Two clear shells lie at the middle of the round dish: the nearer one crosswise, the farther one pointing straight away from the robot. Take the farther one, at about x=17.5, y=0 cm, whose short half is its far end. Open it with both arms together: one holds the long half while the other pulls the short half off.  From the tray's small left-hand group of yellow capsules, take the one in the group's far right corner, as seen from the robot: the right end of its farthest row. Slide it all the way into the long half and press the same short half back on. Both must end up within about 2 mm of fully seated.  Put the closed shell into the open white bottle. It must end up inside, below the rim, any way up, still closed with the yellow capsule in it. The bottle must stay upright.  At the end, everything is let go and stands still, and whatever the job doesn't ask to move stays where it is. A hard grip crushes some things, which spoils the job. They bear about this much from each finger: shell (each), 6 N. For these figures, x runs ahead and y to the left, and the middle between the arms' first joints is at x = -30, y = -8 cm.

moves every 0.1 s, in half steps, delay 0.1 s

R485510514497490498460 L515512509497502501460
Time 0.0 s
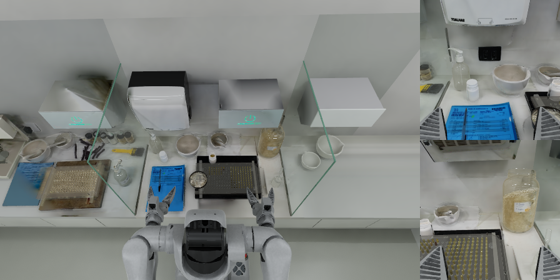C556 R556812382502539592600501498119e534759224 L427813384502540592600499498120e430759223

R469520528492480498460 L529522518493506500460
R457520540492474498460 L545532527490508501460e462558533
R453518544493474496460 L553534532489510503460e460570544
R457516540493476496460 L550532530491510504460
R458516538492476498478 L548530533491508504480
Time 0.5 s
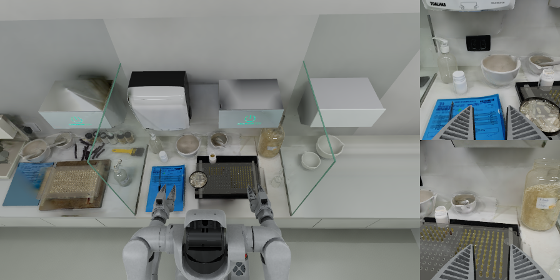C556 R546819389484547587598498518026e545774233 L438821390508548587600500491025e424772232

R457518540492474498494 L549536534489508503500
R459518541493476496500 L550538533489510503500
R461518542493476496500 L549536534489510503500
R458518542493474496500 L549538534488508504500
R464518541493474496500 L547536535489508503500
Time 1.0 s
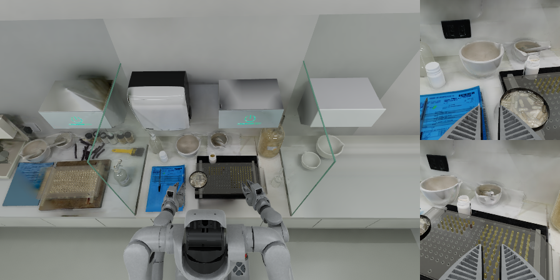C556 R537825397470554579593498537022e558789248 L451830396513556582599500484022e422787246

R462518540493474496500 L547536535489508503500
R462518540493476496500 L549538534489510503500
R461516537493478496500 L544534531491508504500
R477508526497486498500 L524520522493504503500
R481508524497486498500 L516514516496504502500
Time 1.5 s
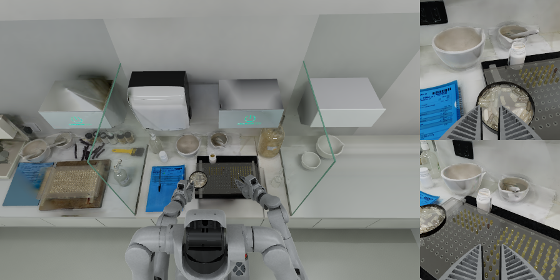C556 R529830405458559569585498553022e570797268 L462838403518563576597500477022e422798264

R474512520494484499500 L517516515496504502500
R478510522495486497500 L521518512495504501500
R481506519497488498500 L517514510
R485506514498490499500e526496534 L514512508497502501500
R488506512498492499500 L509512505
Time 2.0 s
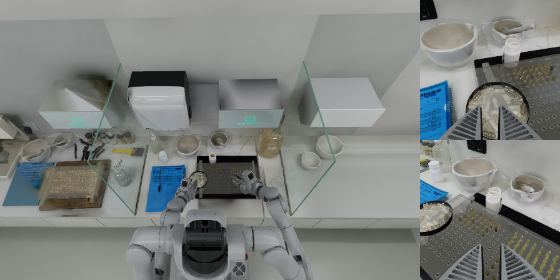C556 R524833409451562561578500562022e576798279 L466841406519565573597500475022e424801271

R491504511 L506510506496502502500e516508516
R490502508498496499500 L507508504e517508515
R491504507498494499500 L511506504
R491504507498494499500 L510508503498502499500
R489502507497494501500 L507508504
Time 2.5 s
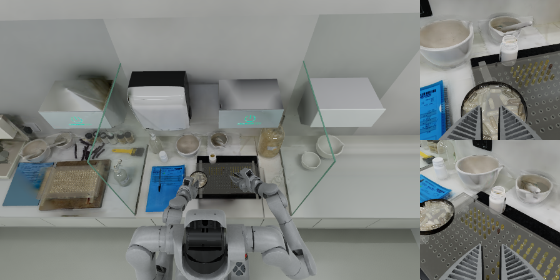C556 R522834411450564558575500566022e579798285 L468843407520566572596500474022e426802273

R491500504 L505506503
R496500502 L503504499
R495502497
R495502497 Le508502507
R496502495 Le508502507
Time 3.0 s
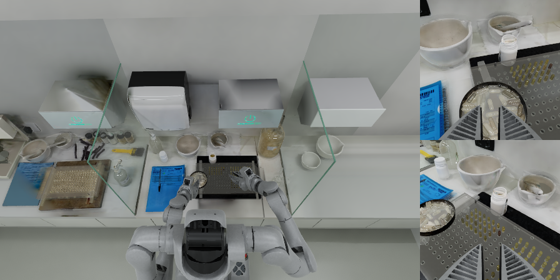C556 R522834412449564558575500566022e580798287 L468843408520567572596500473022e426802274

R496502495
R497502498
hold
hold
hold
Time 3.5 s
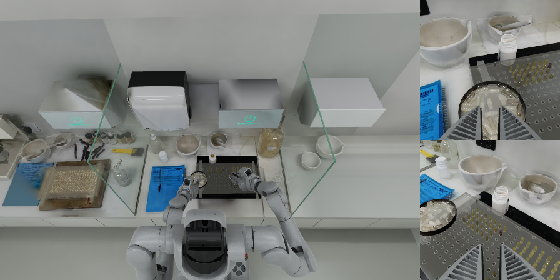C556 R521834412449564557575500567022e580798287 L468843407520567572596500473022e427803274

hold
R500500500500500500495 L504504512497490501493
R500500500500500500495 L507510523495482501493
L506512532493474500500
L505512534493474500500
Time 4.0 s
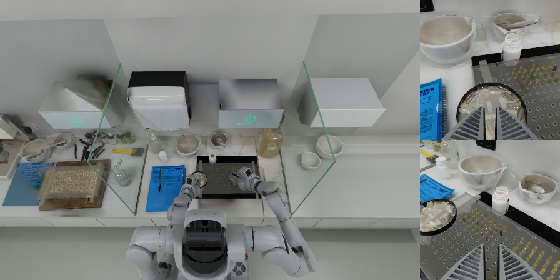C556 R521834412449564557575500567017e580798287 L469845411512569572599500484014e435803277

L509510528496476500500
L505506519498484499500
L503506514498490499500
L500508512498492499500
L500508512500494500500
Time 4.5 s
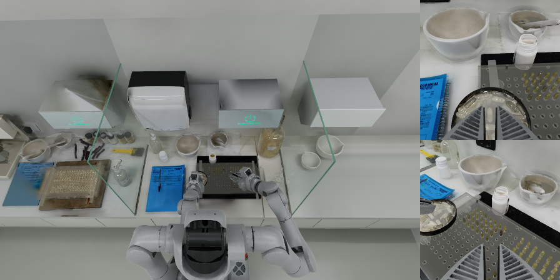C556 R521834412449564557575500567017e580798287 L471848415503571570600499496014e448803281

L497508510500494500500
Re510494499 L494506506
Re512494500 L493506503e491504507
R505500503 L492508505e483506506
L493510503
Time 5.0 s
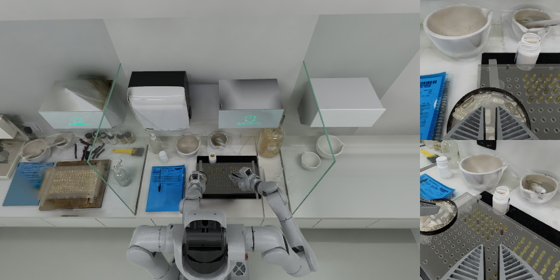C556 R521834412449564557574501567017e581797287 L471850416502571570600499499014e450803282

L495506504
L497504501
hold
hold
hold
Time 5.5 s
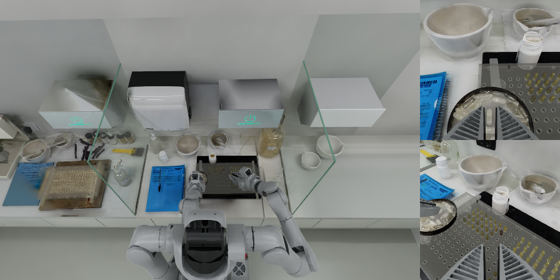C556 R521834412449564557575501567017e581797287 L471851416501571570600500499014e448803282

hold
L497500501500498500506
L499500502500498500506
hold
hold
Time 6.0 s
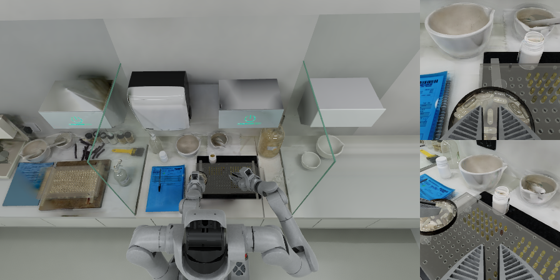C556 R521834412449564557575501567017e581797287 L471851416501571570600500499019e449803282

hold
hold
L500500500500500500507
L500500500500500500507
hold
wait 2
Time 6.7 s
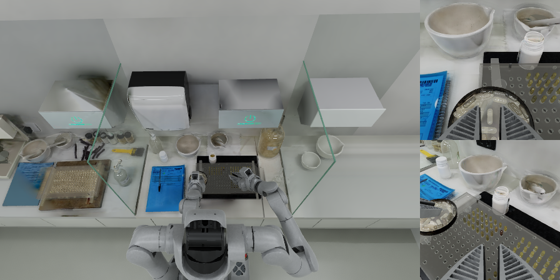C556 R521834412449564557575501567017e581797287 L471851416501571570600499500025e449803282

hold
L500500500500500500492
L500500500500500500492
hold
hold
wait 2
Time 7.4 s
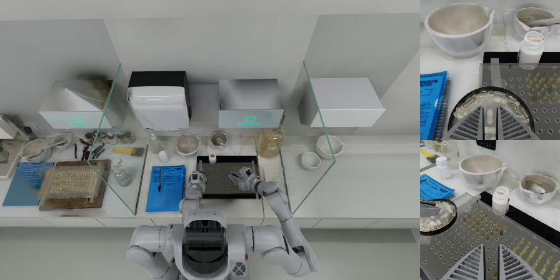C556 R521834412449564557575501567017e581797287 L471851416501571570600499500016e449803282

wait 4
L500504500
L500508500
L498508499
L498510499e484504504
L498512499e479506504
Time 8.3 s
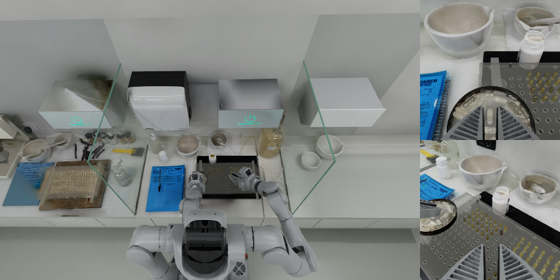C556 R521834412449564557575501567017e581797287 L471852416501571570600499500016e448803282

L495508501
L496504502
hold
L500502500
L502500501500502500493
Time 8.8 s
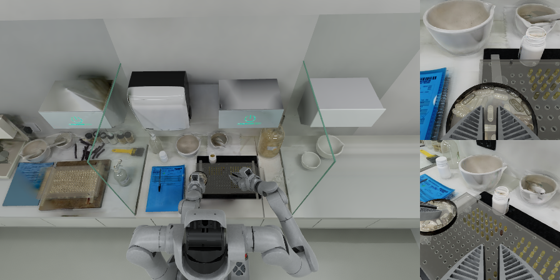C556 R521834412449564557575501567017e581797287 L471854416501571570600499500016e446804282

L500500500500502500493e487504506
hold
L496500500
hold
hold
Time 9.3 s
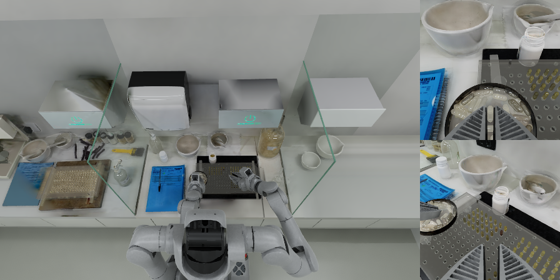C556 R521834412449564557575501567017e581797287 L471854417501571570600499499009e444804282

hold
hold
hold
hold
hold
R495496504498504503505 L500490500503502499500
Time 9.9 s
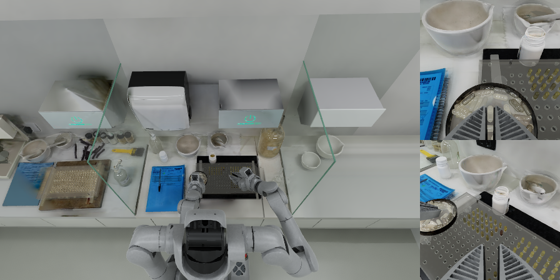C556 R521834412449564557575501566017e579798288 L470853417501571571600500499009e443804281

R491492507494506506505 L503478499506504501500
R483488513490512513500 L511460502512508500500
R478484517488516516500 L519442507519512500500
R471480517487516518505 L515454507526514507500
R469478521486516520505 L514474504529514513500
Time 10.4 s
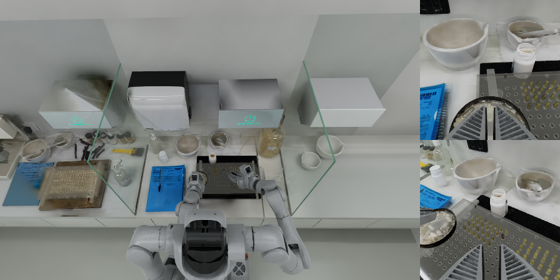C556 R517832415448564557581515556023e573801294 L473843418505560580600503491009e435803277

R469478521486518520500 L512488503530516516500e425488462
R469478521486518520500e513494548 L514488504530516516500e426488472
R483482525485520517493e523490547 L519486504530516516500
R486482527482522517493e506494548 L521484503532516517500
R484478530481522519495e487500546 L520482505532516517500
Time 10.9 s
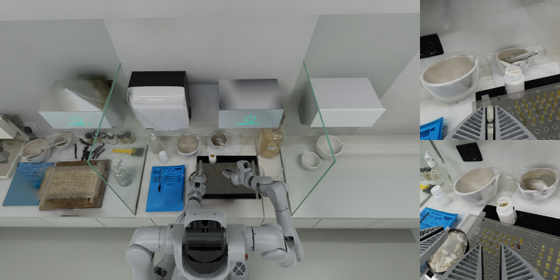C556 R510828417446563556584533544017e568803302 L475839421509539591597518483009e422801272

R481478531484522519500 L521484503530516516500
R480478530487520518500 L522482506533516515500
R473478521486518520500e478502522 L524478507533516515500
R475480522487518518500e502498515 L524478507533516515500
R479484523485518517500 L524476507533516515500
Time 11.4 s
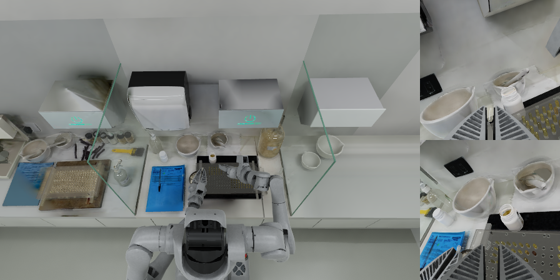C556 R505823423446562557582552523017e563803310 L479834423517515597591536479009e411800276

R478484522485518517500 L524478507532516517500
R473482521487518518500e510496511 L525476508532516517500
R470480519487516518500e519494507 L525476508533516515500
R482484522485518517500 L525476508533518515500
R483484520489516514500 L525478508533518515500
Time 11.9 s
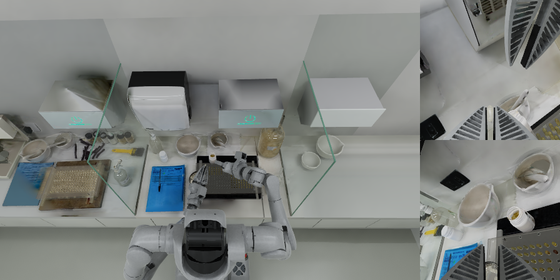C556 R500820427445561557576565502017e565803311 L483829425528492595582554480009e406800287

R477484514490512513500e514494508 L524478507531516514500
R483488506495506509500e538490507 L519486504518510509500
R499492509498504503500 L517486503516510508500
R494494506498502503500 L520486498520512510500
R490496505498502503500e529490506 L518488501520512510500
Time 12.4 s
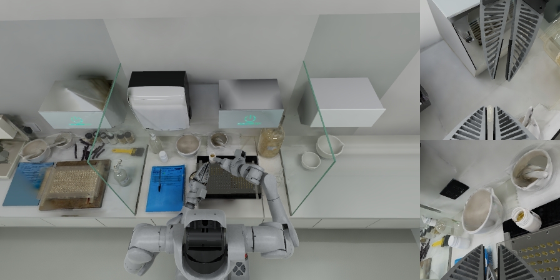C556 R497817429445560558571571494017e568802312 L486825427538476589575565485009e404800299

R491496504e542486504 L514492499513508506500
R500496504499502502500 L514494499509506505500
R496494502 L516494496510508506500
R492494502499502502500e534486506 L516492496513508506500
R492496502e545480506 L515492498513508506500
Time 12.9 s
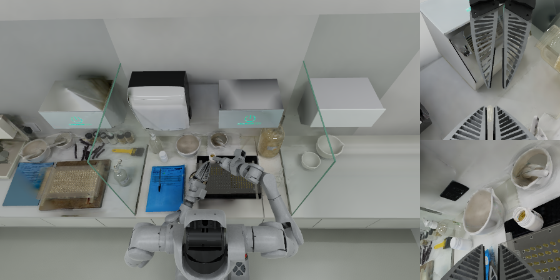C556 R495817429445560558569572491017e573800313 L488823428544469585571570489009e404800306

R501494505500502500500 L514494499510508506500
R501496503 L511498497505506503500
R496498500e512494503 L510502495e507504500
R496498500e511494502 L512504491e508504495
R496496502 L510506492
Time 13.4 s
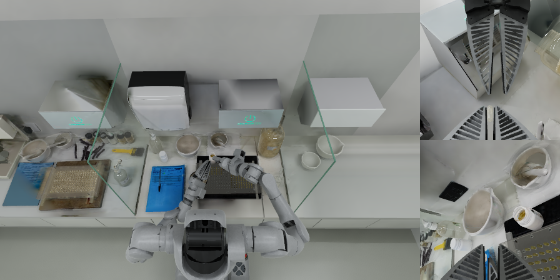C556 R496817430446561558569572490017e578798314 L488821429546466582569572491009e405799310

R497496501 L511508490
L507504492
L506504494
hold
hold
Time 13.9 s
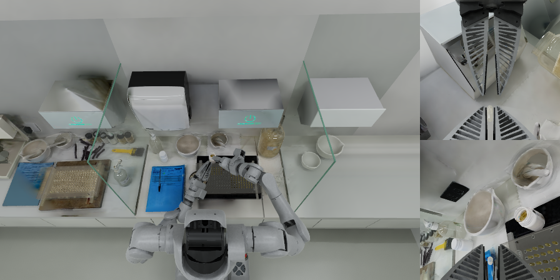C556 R496817430445560558569572490017e578797314 L490822427547467582569572490009e405800310

hold
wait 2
R492506502
R487510502
R492508505e521488503
R496506507e529484506
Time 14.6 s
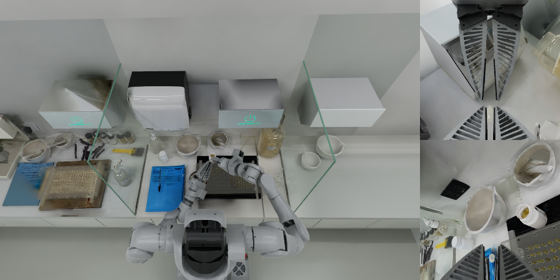C556 R493818430444560557568572490017e579797314 L490822428547467582569572490009e405800310

R502504508
R497506505
R498506503e519488504
R497506505e523486504
R501504505
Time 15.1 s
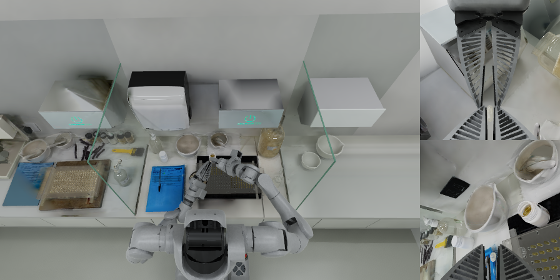C556 R492820430445560558568572490017e583795315 L490822428547467582569572490009e405800310

R500502504
R499502502
Re515490502
R502502504e515490502
R506498506
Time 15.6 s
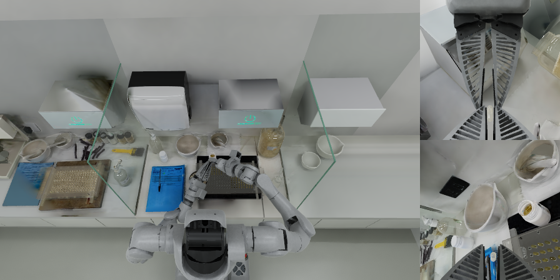C556 R491820430445560558569572490017e585793316 L490822428547467582569572490009e405800310

hold
hold
R504502500
R504502500
hold
hold
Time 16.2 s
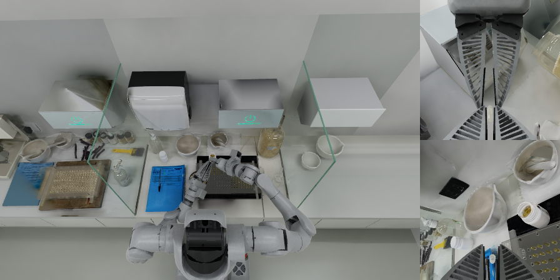C556 R491820431445560558569572490017e586793316 L490822428547467582569572490009e405800310

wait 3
R498502499
hold
hold
Re512492503
Re512492503
R502498504
hold
hold
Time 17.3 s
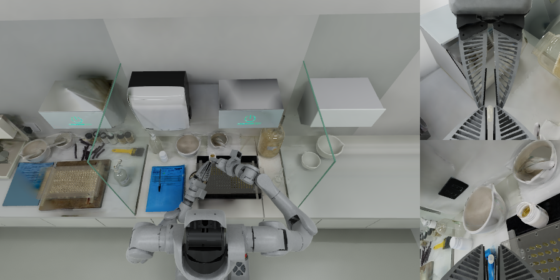C556 R491820431445560558569572490017e587792316 L490822428547467582569572490009e405800310

R500500500500498500492
R500500500500498500492
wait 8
R503500499
R503498499
R504496500
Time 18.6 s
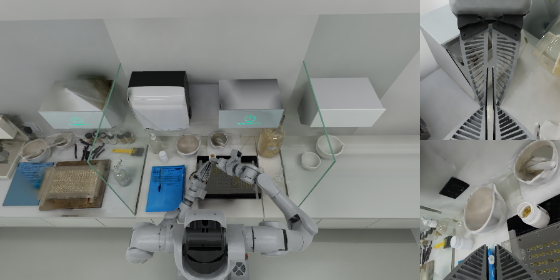C556 R491820431445560558569572491009e588791317 L490822427547467582569572490009e405800310

R506496501e519484504
R508494502e524480507
R511490504
R513490506
R513490506
